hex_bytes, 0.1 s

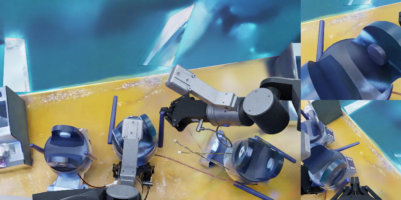R 33 847 211, -70 70 16, 38 17 91, 0. L -41 954 98, 3 92 40, 100 0 -8, 60. Camera 1004, 0 96 27, 100 0 0

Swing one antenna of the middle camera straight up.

7EC75E7D17E7815831FFF800800800800800800549
